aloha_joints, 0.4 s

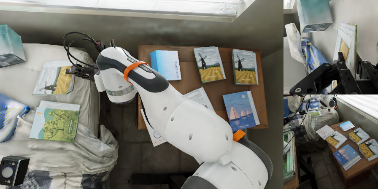R joints 16 70 25 -70 84 149 138, 651 538 97, 17 89 -42, -11 -41 -91, 20. Camera 427 323 876, 15 -9 -98, -5 -100 8
[0.272, 1.225, 0.440, -1.225, 1.463, 2.600, 2.411, 0.23]

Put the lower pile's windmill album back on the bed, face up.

[0.406, 1.303, 0.369, -1.060, 1.406, 2.678, 2.588, 0.00]
